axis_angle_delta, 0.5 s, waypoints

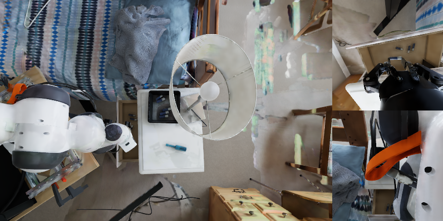R 322 -243 38, -2 -4 -100, 67 74 -4, 44. Camera 501 -345 1230, 6 9 -99, 84 -54 0

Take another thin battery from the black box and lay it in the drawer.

position: -1.4 -1.6 -7.0; rotation: 0.58 0.41 -0.71 1.4; gripper: 0.3
